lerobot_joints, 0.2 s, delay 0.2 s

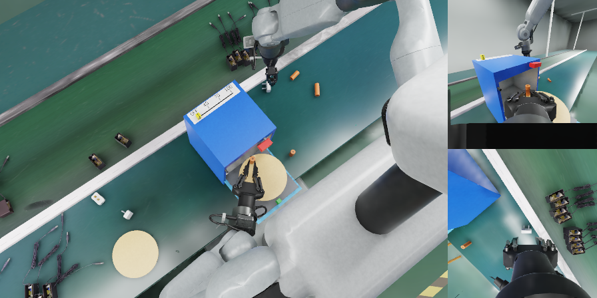R joints -136 -69 52 80 95 -41 -22, 479 -257 83, -10 -12 -99, 84 -54 -2, 58. L joints 45 -26 62 -127 -27 -7 -36, 255 7 176, 66 -67 -34, -71 -71 0, 15. Camera 89 247 1242, 22 -18 -96, -58 -81 1
{"right_j1.pos": -136.4, "right_j2.pos": -68.9, "right_j3.pos": 52.0, "right_j4.pos": 79.8, "right_j5.pos": 95.1, "right_j6.pos": -40.9, "right_j7.pos": -21.7, "right_grip.pos": 64, "left_j1.pos": 44.7, "left_j2.pos": -26.1, "left_j3.pos": 62.2, "left_j4.pos": -127.1, "left_j5.pos": -26.8, "left_j6.pos": -7.0, "left_j7.pos": -36.5, "left_grip.pos": 17}

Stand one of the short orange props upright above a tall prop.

{"right_j1.pos": -136.4, "right_j2.pos": -73.3, "right_j3.pos": 47.7, "right_j4.pos": 78.8, "right_j5.pos": 102.2, "right_j6.pos": -38.8, "right_j7.pos": -19.7, "right_grip.pos": 65, "left_j1.pos": 44.6, "left_j2.pos": -26.2, "left_j3.pos": 62.1, "left_j4.pos": -127.1, "left_j5.pos": -27.0, "left_j6.pos": -7.0, "left_j7.pos": -36.5, "left_grip.pos": 0}
